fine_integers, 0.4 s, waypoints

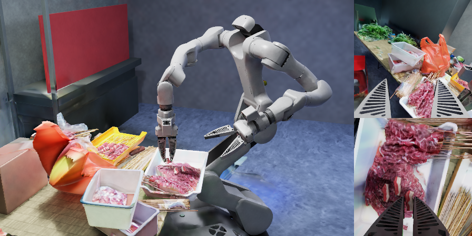R 459 162 87, -1 5 -100, 96 -29 -2, 23. L 354 434 248, 93 -1 -37, 11 -95 30, 116. Camera 970 1686 874, -32 -88 -34, -94 34 0
45914,16220,8672,-24872,-18393,-411,2291,35412,43399,24760,24285,3903,16406,11633

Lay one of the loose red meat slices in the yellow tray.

46785,15689,9872,-24995,-18383,-625,2173,35429,43424,24815,24283,3905,16401,11632
